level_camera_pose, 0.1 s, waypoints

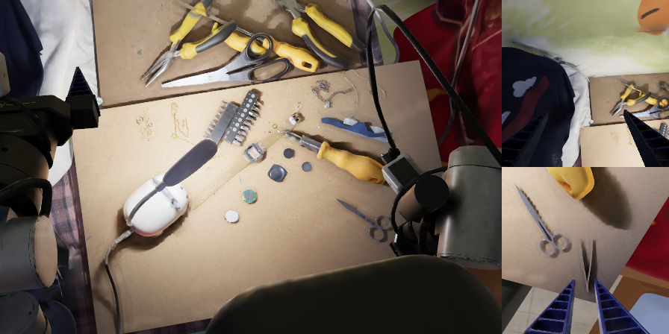R 252 996 55, 1 100 -1, 85 -1 53, 28. L -259 791 234, -5 58 81, 100 -2 8, 103. Camera 1033, 0 99 16, 100 0 0
R563749264501600499585499553028 L435698308495558581600498508103

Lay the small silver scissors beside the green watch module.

R552744268500600500571500571028
